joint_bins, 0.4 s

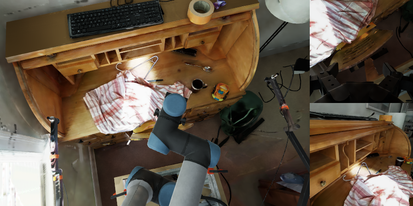R joints -218 -118 126 -103 -89 -4, 327 -82 448, 6 -3 -100, -56 -83 -1, 85. Camera 153 36 1260, 32 -9 -94, -26 -96 0

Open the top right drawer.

115 130 136 114 132 110 255
